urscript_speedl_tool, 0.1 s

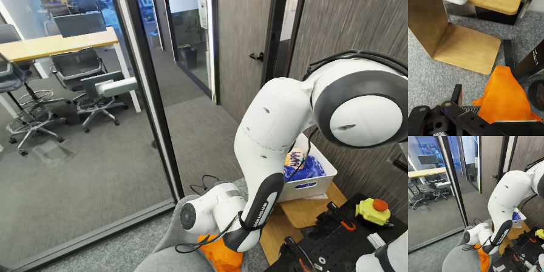R 90 782 359, 52 81 28, 50 -2 -86, 85. Camera 933, -6 65 76, 100 8 0

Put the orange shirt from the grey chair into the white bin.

speedl(in_tool([0.000, 0.000, -0.007, 0.00, 0.00, 0.00]), a=5)
rq_move(1)
